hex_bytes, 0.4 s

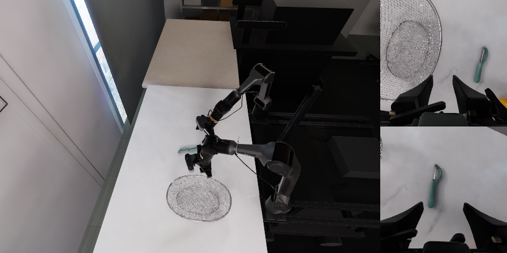R 66 915 666, -47 87 -12, -33 -5 94, 92. L 58 882 446, -11 99 6, -28 -9 96, 45. Camera 1001, 0 78 62, 100 0 0

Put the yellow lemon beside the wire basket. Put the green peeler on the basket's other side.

492B176388B86A071B139766BB89488017B78198A3
